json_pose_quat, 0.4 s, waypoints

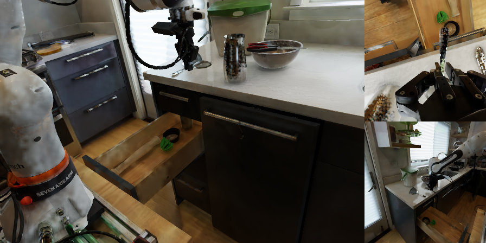R 605 51 55, 0 0 -100, 29 96 0, 19. Camera -87 -564 360, 61 61 -51, 65 -75 -13
{"arm": {"position": [0.605, 0.051, 0.055], "rotation": [0.000, 0.146, 0.989, 0.001], "gripper": 0.019}}

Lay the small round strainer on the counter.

{"arm": {"position": [0.664, 0.051, 0.052], "rotation": [0.000, 0.114, 0.994, 0.001], "gripper": 0.000}}
